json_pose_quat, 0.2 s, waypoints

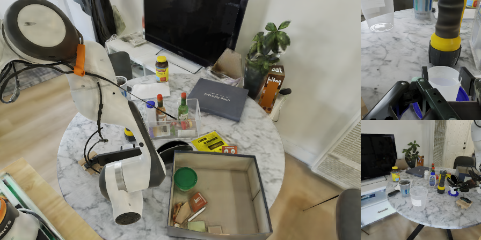R 429 0 54, 63 72 -29, 76 -65 0, 47. Camera 130 -470 743, 58 40 -71, 58 -81 2
{"arm": {"position": [0.429, 0.000, 0.054], "rotation": [0.247, -0.730, -0.335, -0.543], "gripper": 0.047}}

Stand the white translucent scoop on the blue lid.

{"arm": {"gripper": 0.087}}
